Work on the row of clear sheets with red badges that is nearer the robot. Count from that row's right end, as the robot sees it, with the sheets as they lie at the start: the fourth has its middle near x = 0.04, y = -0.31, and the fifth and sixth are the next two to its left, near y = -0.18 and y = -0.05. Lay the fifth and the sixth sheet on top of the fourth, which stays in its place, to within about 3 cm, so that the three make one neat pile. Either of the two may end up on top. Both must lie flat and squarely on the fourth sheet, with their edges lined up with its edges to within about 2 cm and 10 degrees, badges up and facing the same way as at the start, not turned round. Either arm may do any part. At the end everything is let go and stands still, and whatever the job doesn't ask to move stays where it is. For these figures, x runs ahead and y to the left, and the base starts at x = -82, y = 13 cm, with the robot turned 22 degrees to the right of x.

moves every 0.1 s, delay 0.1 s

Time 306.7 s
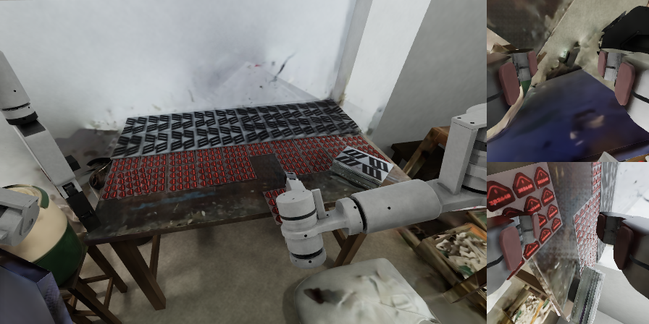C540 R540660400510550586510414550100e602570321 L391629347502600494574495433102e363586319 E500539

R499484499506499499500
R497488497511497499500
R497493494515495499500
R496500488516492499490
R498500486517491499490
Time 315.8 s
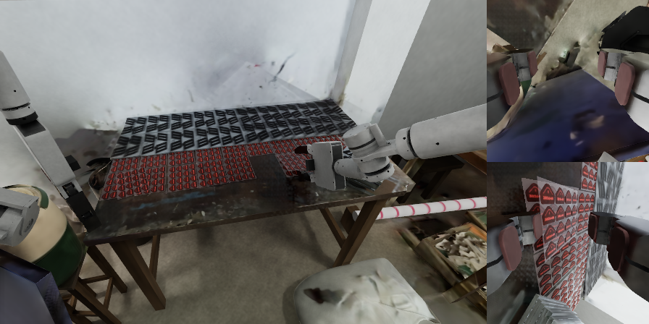C540 R560659441482558579491419558082e610528315 L391629347502600494574495433102e363586318 E500539

R500493502498499498510
R502495497499500499506
R502497493
R503497489
R503497486e519497497
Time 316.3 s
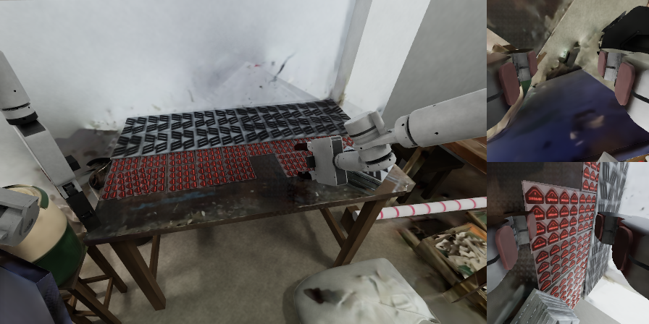C540 R560656438482561577489421560098e605522313 L391629347502600494574495433102e363586318 E500539

R503498488e518498498
R502499491
R501500495
hold
hold
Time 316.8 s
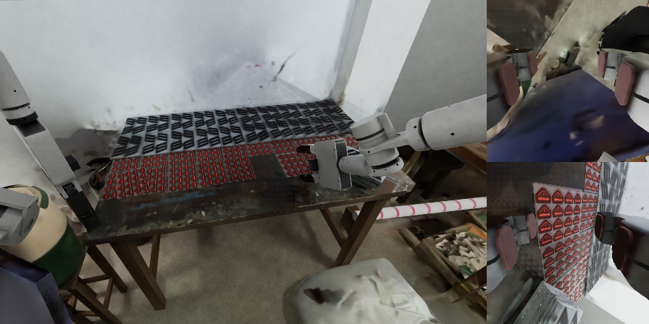C540 R561656434482561577489421560098e609520312 L391629347502600494574495433102e363586319 E500539

hold
R490495501
R479489503501499500500
R463482507503498500500
R450478508503499501500
R445481507502499501500
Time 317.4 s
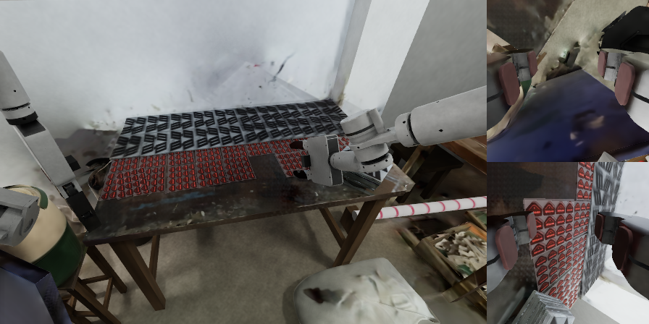C540 R551651436481560578490420559098e603520312 L391629347502600494574495433102e363586318 E500539

R445485507503498500500e479509503
R449493508503499500500e489520508
R452500506502500502500
R450503506
R446505506502498501500
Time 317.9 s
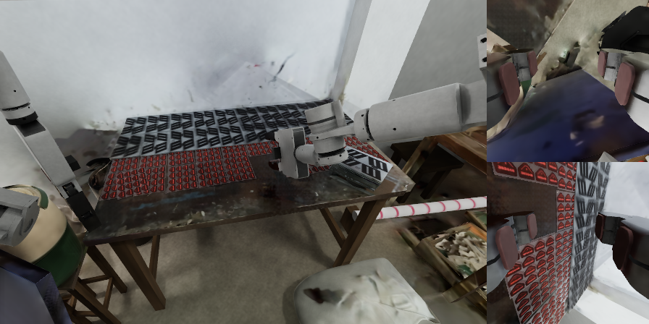C540 R525645442480555581490417554099e590526314 L391629347502600494574495432102e363586318 E500539

R448504507503498501500e486536510
R450505505e490540510
R456506504501500502500
R462505505
R472504502e490525502
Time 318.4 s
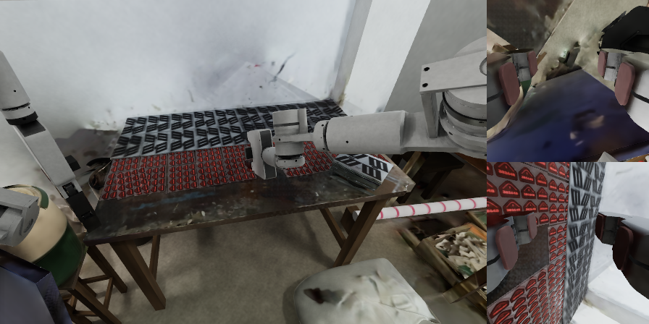C540 R501646446478552583489414551099e581540317 L391629347502600494574495433102e363586318 E500539

R481502501501500501500e500522504
R492503500
R498502499
hold
hold
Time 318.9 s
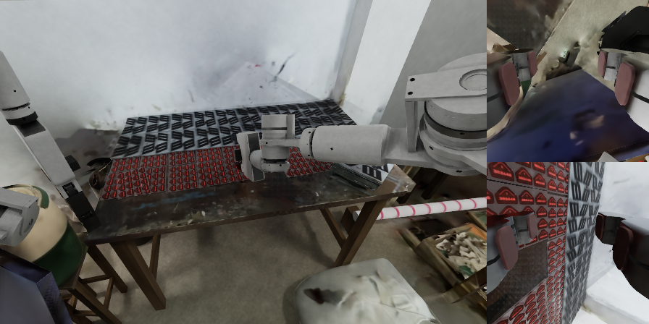C540 R492647446477551583489414550099e577549317 L391629347502600494574495433102e363586318 E500539

R499503505
R498507510
R497513515
R497517519e498534502
R496519514e498535501
R498520510
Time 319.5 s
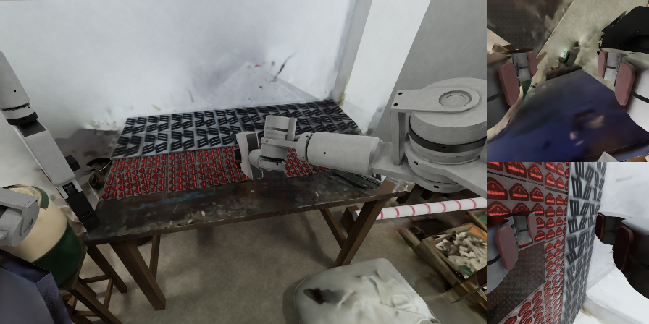C540 R491652453477550583489414549099e576557318 L391629347502600494574495433102e363586318 E500539

R500516504
R501514498
R502511493
R505508492e514506504
R508504488e521502506
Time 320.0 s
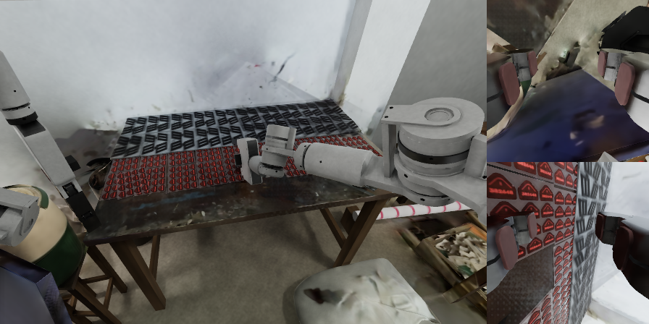C540 R492659454477551583490414550098e576564318 L391629347502600494574495433102e363586318 E500539

R511503484
R515502476
R519501470
R522501463e537491507
R525500460e540494506
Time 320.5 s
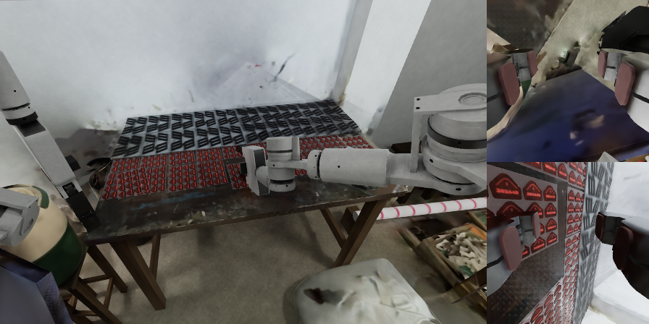C540 R499660441477550583490414549096e587560320 L391629347502600494574495433102e363586319 E500539

R527501458
R528501456
R528500455
R527500455
R526501458e527498499
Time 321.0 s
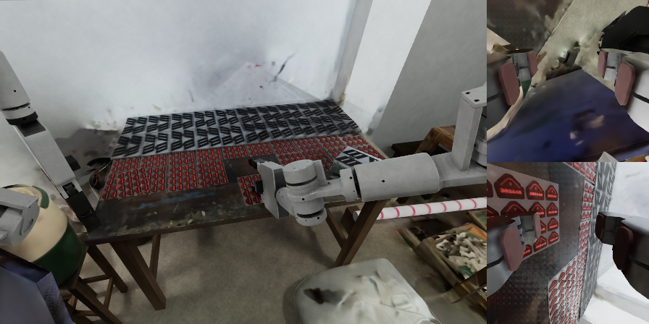C540 R512660418477550583490414549096e603556322 L391629347502600494574495432102e363586319 E500539

R524501461e525501499
R520501466
R517501470
R512501480
R508501487
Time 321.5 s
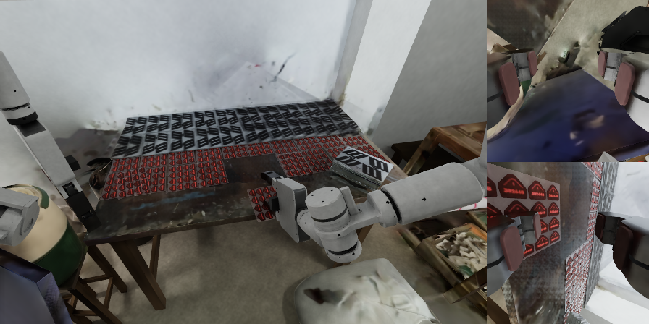C540 R523661400477550583490414549095e612556321 L391629347502600494574495432102e363586319 E500539

R504501494
R501501498
hold
hold
R500494499501499500500
R500488499502499500500
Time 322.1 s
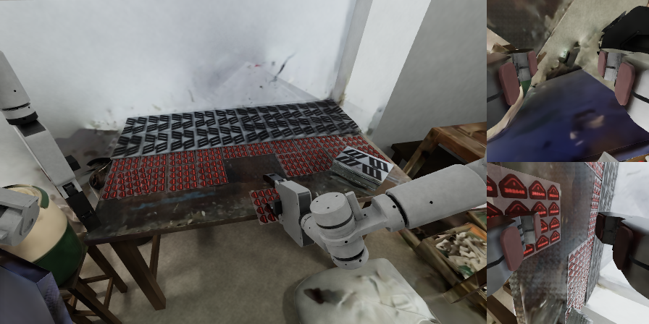C540 R524660398477550583490414549096e613556321 L391629347502600494574495432102e363586319 E500539

R500484500504500501500
R500482500506500502500
R501488496510500503500
R501494494514500504500e480532503
R502501488516500505493e474544502
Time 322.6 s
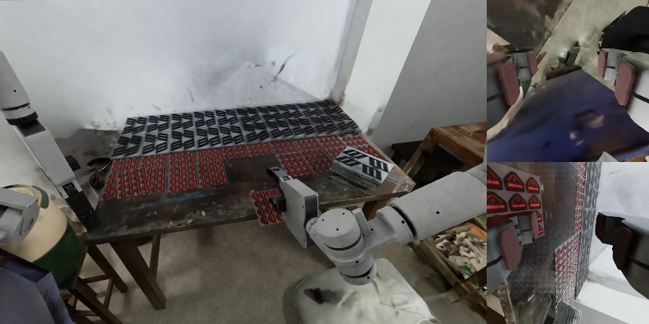C540 R526653399477537590494407537099e612560321 L391629347502600494574495432102e363586319 E500539

R501502484517500504493
R503507470512500503500
R506508460508500503500
R508508448506500502495
R510510439506500501494
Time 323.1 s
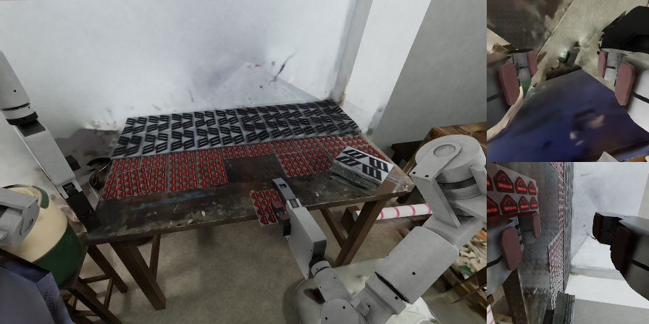C540 R529653385476513596500401513088e601583319 L391629347502600494574495432102e363586319 E500539

R507512449504500501500
R504513461503500501500
R502517480503500501486
R499526493501500500487e506530486
R500532499501501500488e511531484
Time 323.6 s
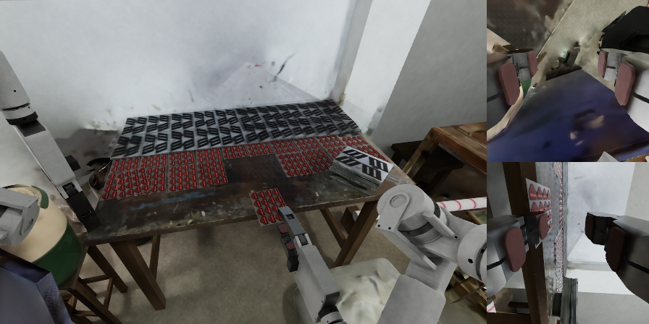C540 R530660366476505597502400506070e593603312 L391629347502600494574495433102e363586319 E500539

R503538499502501501486
R502532499501500500495
R501524499500500499493
R500511499e507512492
R500503499e507507495
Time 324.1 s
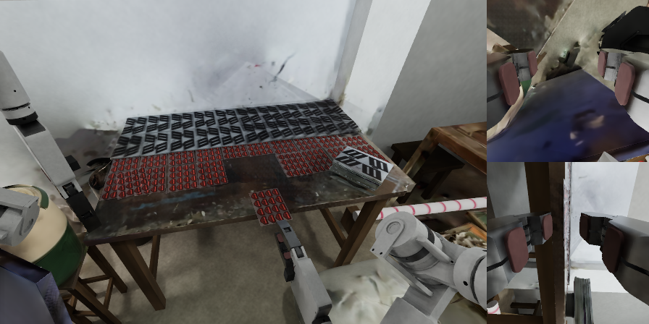C540 R530674366476503597502400503050e596615305 L391629347502600494574495433102e363586319 E500539

R502501500
hold
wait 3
R499500507
R497499514
R495499522500500500491
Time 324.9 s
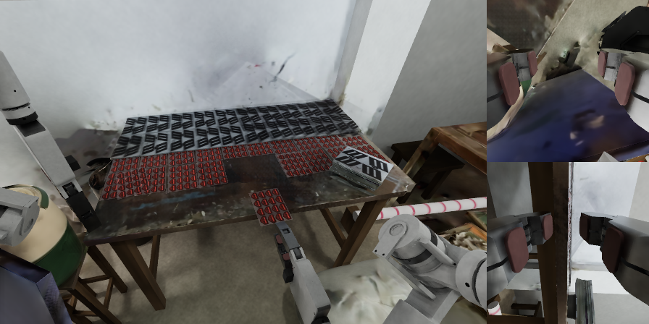C540 R530675367476504597502400504051e598616305 L391629347502600494574495432102e363586319 E500539

R493498527501499500491e510493505
R495498524501499500493e511495503
R499499519500500500492
R499498510500500500488
R500498503500500500493
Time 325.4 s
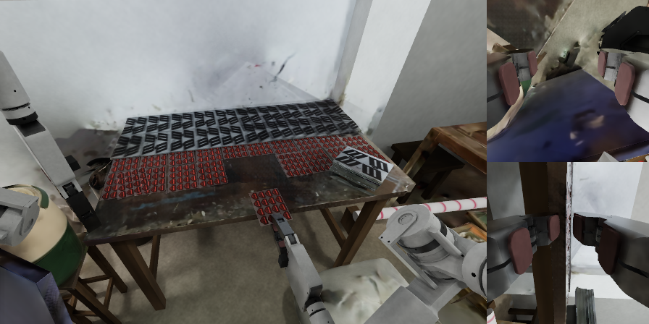C540 R527674377475503597502400504024e601613307 L391629347502600494574495432102e363586319 E500539

hold
R500499500500500500495e506504497
R500499500500500500494e507504497
R502499501
hold
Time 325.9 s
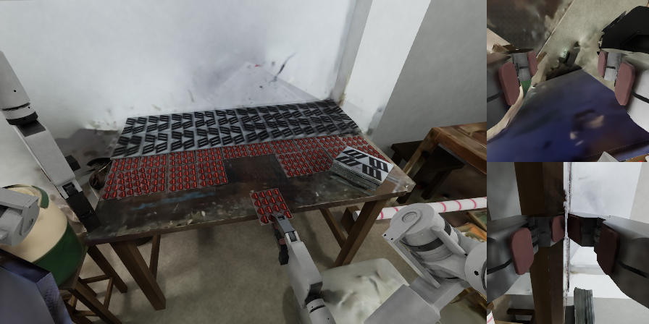C540 R528673379475503597502400503016e602613307 L391629347502600494574495432102e363586319 E500539

hold
hold
hold
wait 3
R500495501
R499490502
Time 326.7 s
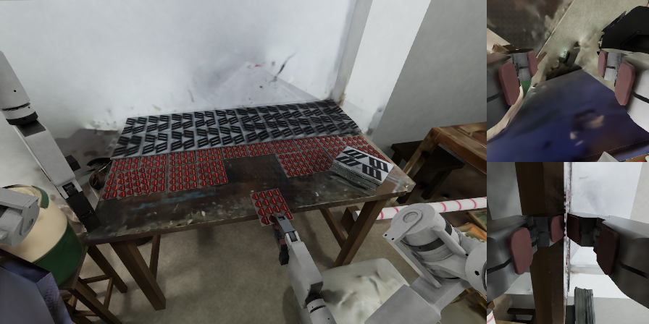C540 R528674378475503597502400504016e603612307 L391629347502600494574495432102e363586319 E500539

R499482503
R499475504
R498472504
R499472504
R499478504
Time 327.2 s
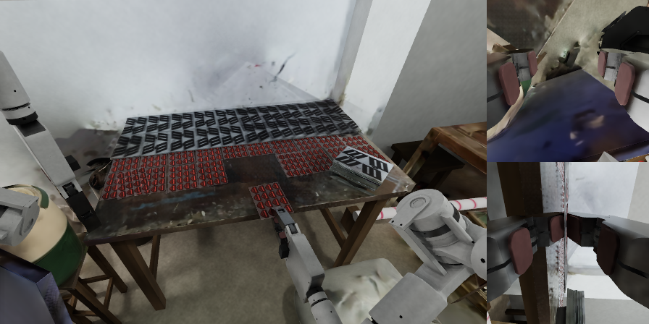C540 R527663379475504597502400504016e604606311 L391629347502600494574495432102e363586319 E500539

R499484503
R500492502
R500497501
hold
hold
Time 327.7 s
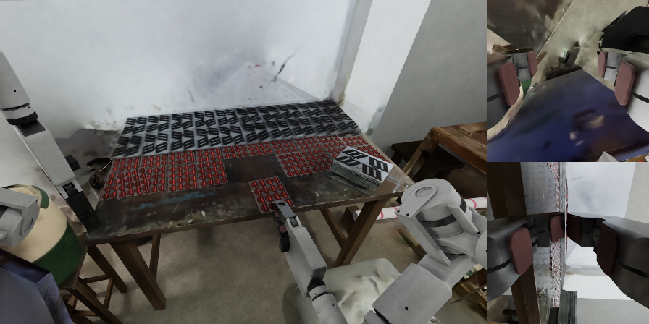C540 R527658380475503597502400504015e605601313 L391629347502600494574495432102e363586319 E500539

hold
R503500505
R505500510499500500500
R511499522496501499500
R516498531495501499500
R522495541494501499500
R525496546493501498500e526451512
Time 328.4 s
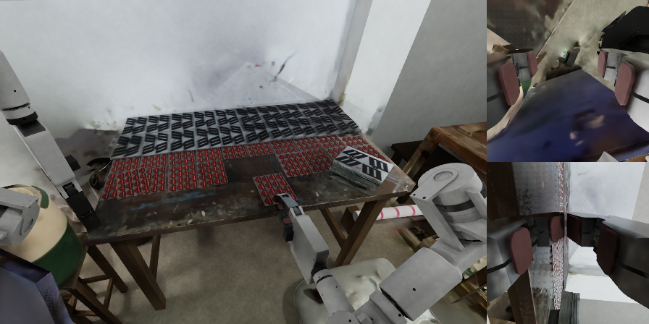C540 R532659390475510596500401510015e611592316 L391629347502600494574495432102e363586319 E500539

R528493552493501498500e526446509
R529493555493500497500
R532492557493501497500
R531493557492502498500
R529492554493501498500
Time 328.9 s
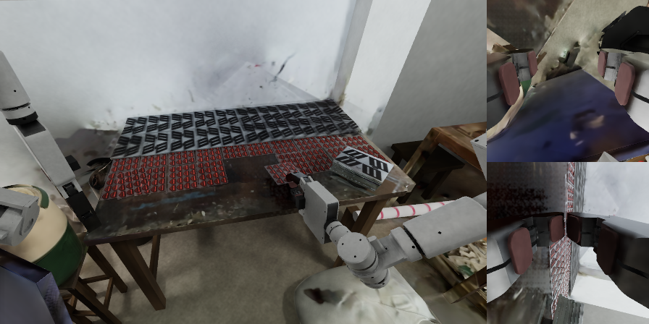C540 R546659416476526594496404526015e625567319 L391629347502600494574495432102e363586319 E500539

R528492551494501498500
R524495543494501498500
R521494538495501499500
R514495526497501499500
R510496518
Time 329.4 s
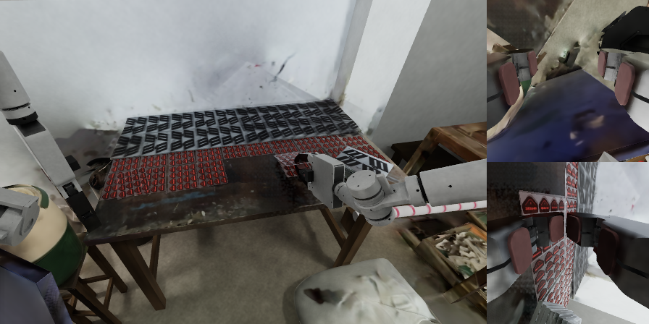C540 R558657439478537590495407537015e630552317 L391629347502600494574495432102e363586319 E500539

R503499508
R502500502
hold
hold
R499502501498500499500
R498503502496499499500
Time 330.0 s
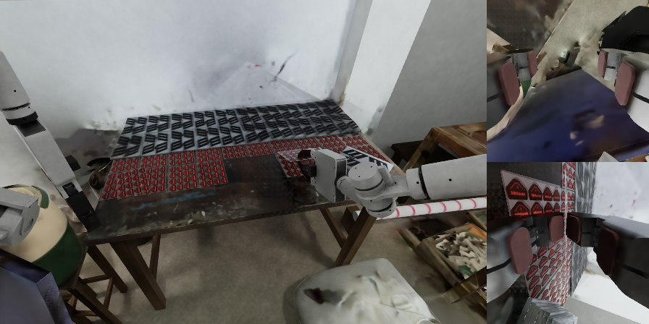C540 R561656442480539590494408538015e630550317 L391629347502600494574495432102e363586319 E500539

R498502503496499499500
R500503504495500499500
R499503502495500499507
R500500501497500499507
R500500498497500499516
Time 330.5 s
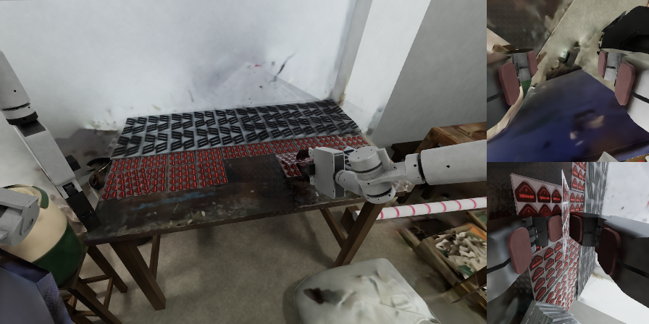C540 R560659442479547586493412546021e627544317 L391629347502600494574495432102e363586319 E500539

R501500497496500499513
R500499498496500499519
R500499499497500499514
R500498500496500498522
R501497500495500498517
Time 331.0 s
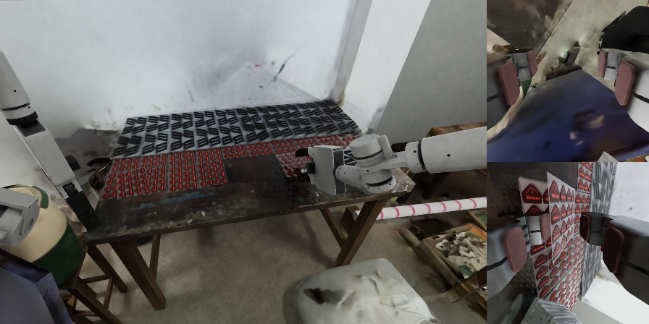C540 R560660441480553582491415553056e623537316 L391629347502600494574495432102e363586319 E500539

R500493502495500499524
R501493501495500498518
R501491502497500498517
R500493501498500499510e488487496
R502495497499500500506
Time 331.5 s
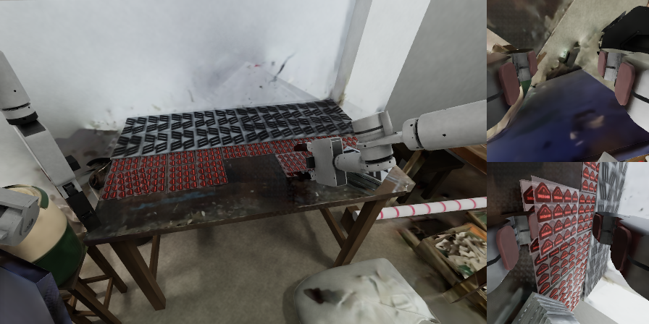C540 R559657440481561577489421560094e614527314 L391629347502600494574495432102e363586319 E500539

R502496494
R502498488
R504498486
R503498488
R502499491
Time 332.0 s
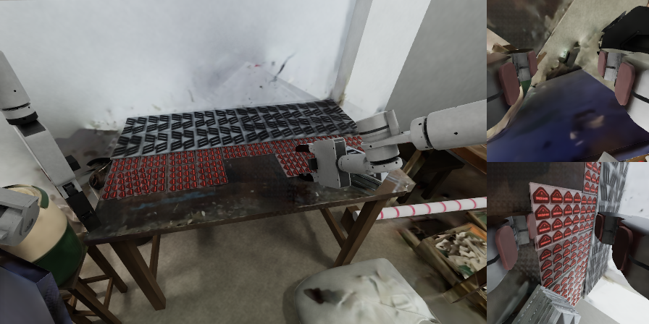C540 R560656436481561577488421560098e616524313 L391629347502600494574495432102e363586319 E500539

R502499495
hold
hold
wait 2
R501494495
R502488490
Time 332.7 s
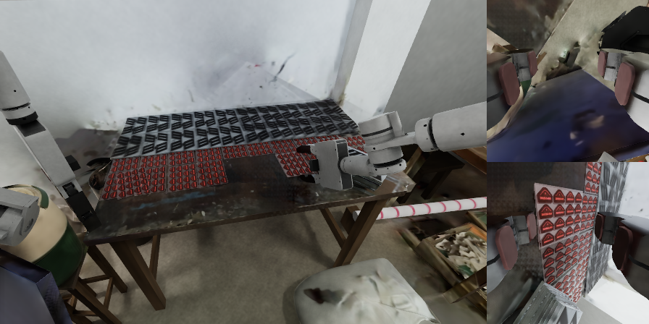C540 R561655433481561577488421560098e618523312 L391629347502600494574495433102e363586319 E500539

R505478482501500500500
R507471475
R506468473502500500500
R507467474503501501500e523480480
R505475479e519485483
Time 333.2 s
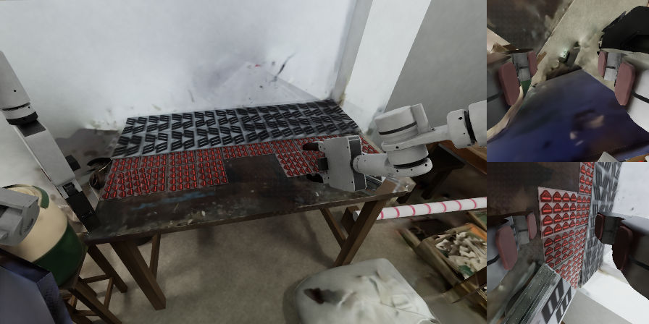C540 R564643422482560578489420559098e624513305 L391629347502600494574495432102e363586319 E500539

R504482486
R502491493
R501497498
hold
hold
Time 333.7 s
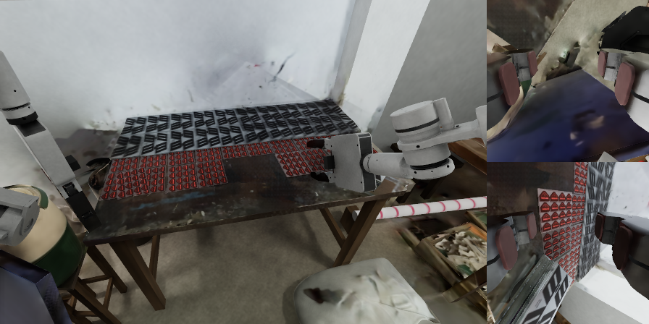C540 R565637417481558579490419558098e629509300 L391629347502600494574495432102e363586319 E500539

hold
hold
hold
hold
hold
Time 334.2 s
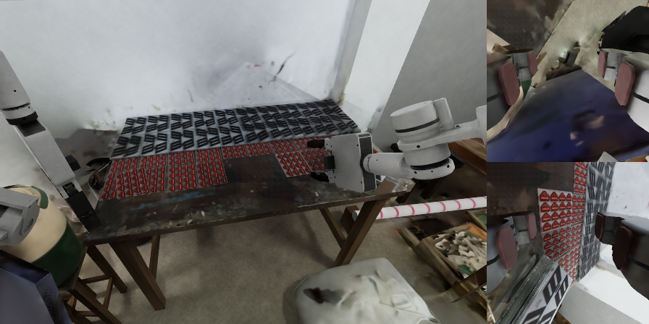C540 R565637417481558579490419558098e629509300 L391629347502600494574495432102e363586319 E500539

hold
hold
hold
hold
hold
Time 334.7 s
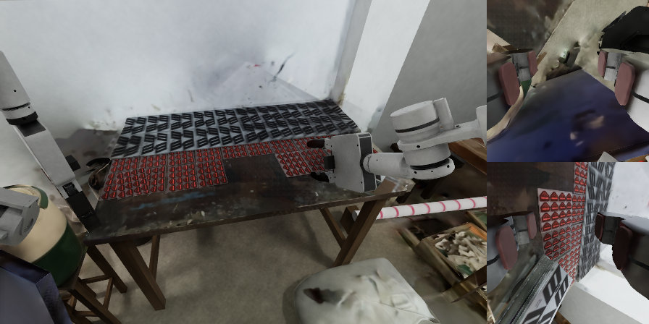C540 R565637417481558579490419558098e629509300 L391629347502600494574495432102e363586319 E500539

done
